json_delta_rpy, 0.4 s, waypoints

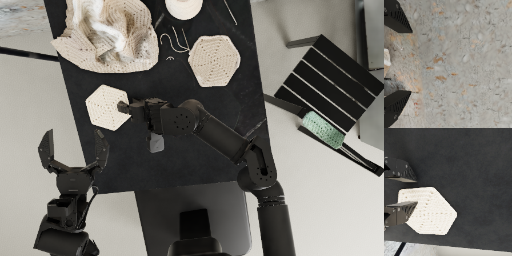R 500 154 23, 15 45 -88, 1 89 46, 42. L 507 229 399, 99 -16 -1, -16 -99 -3, 108. Camera 610 -58 1194, -20 0 -98, -15 -99 3

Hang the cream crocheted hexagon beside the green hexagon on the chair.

{"right": {"position": {"x": -0.9, "y": -0.5, "z": -5.9}, "rotation": {"roll": -0.2, "pitch": 0.0, "yaw": 0.2}, "grip": 0.19}, "left": {"position": {"x": 0.1, "y": 0.4, "z": 0.5}}}
